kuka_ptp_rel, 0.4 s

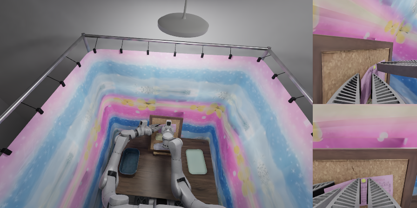R joints -44 25 -16 -103 23 -79 -54, 686 -3 367, 78 -4 -62, -4 -100 2, 14. L joints 46 30 10 -89 -40 46 -38, 683 68 349, 56 -77 -30, -67 -63 38, 25. Camera -47 70 1460, 66 4 -75, 9 -100 3

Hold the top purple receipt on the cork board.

R: GRIP(15.2)
L: PTP_REL {A1 -11.89, A2 -0.33, A3 6.58, A4 17.68, A5 0.17, A6 2.34, A7 -11.49}
L: GRIP(14.7)
